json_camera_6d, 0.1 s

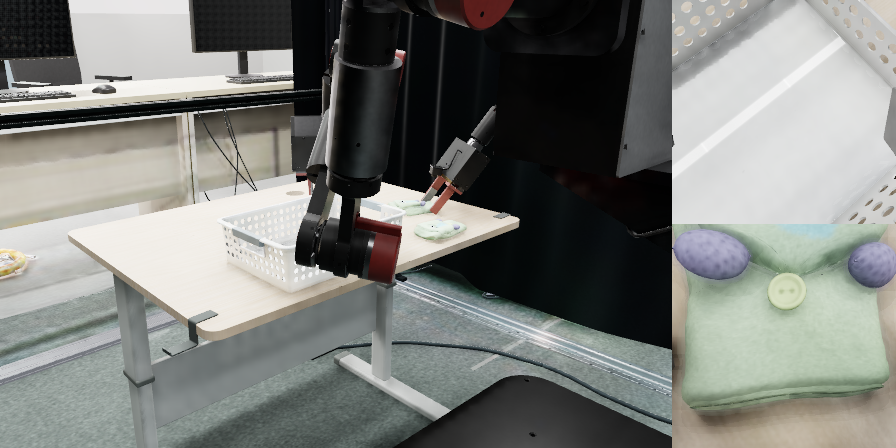R 223 -49 1427, -57 80 19, -12 -31 94, 70. L -7 -67 1084, -4 55 84, 100 -2 6, 68. Camera 420, 0 -95 -32
{"right": {"position": [0.223, -0.049, 1.427], "rotation": [-0.810, -0.518, -0.275, -0.120, -0.313, 0.942], "gripper": 0.070}, "left": {"position": [-0.007, -0.067, 1.084], "rotation": [-0.052, -0.836, 0.546, 0.998, -0.022, 0.060], "gripper": 0.068}}

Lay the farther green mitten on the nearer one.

{"right": {"position": [0.223, -0.049, 1.427], "rotation": [-0.812, -0.513, -0.278, -0.123, -0.316, 0.941], "gripper": 0.069}, "left": {"position": [-0.008, -0.064, 1.083], "rotation": [-0.058, -0.833, 0.551, 0.998, -0.026, 0.065], "gripper": 0.069}}
